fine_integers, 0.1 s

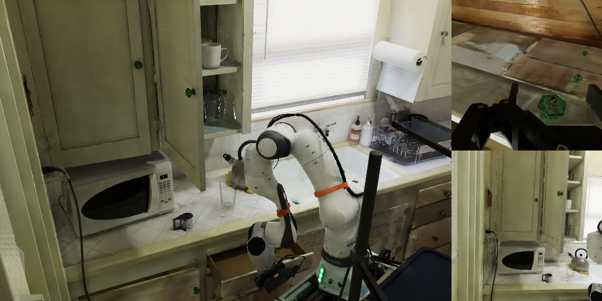R 241 66 -152, 12 -47 -87, 28 86 -43, 76. Camera -649 1148 1142, 67 -60 -43, -67 -74 0
24139,6612,-15175,3625,28537,-6930,7612

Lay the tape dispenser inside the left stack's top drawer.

23993,6800,-14740,3622,28527,-6936,7542
